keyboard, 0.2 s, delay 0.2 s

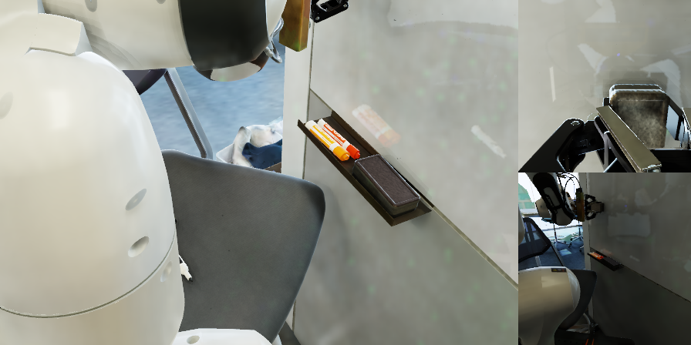R 164 317 831, 92 1 40, -1 100 1, 51. Camera 765, 0 66 75, 100 0 0

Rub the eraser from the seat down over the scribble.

> a4 f14 s6 e1 x40
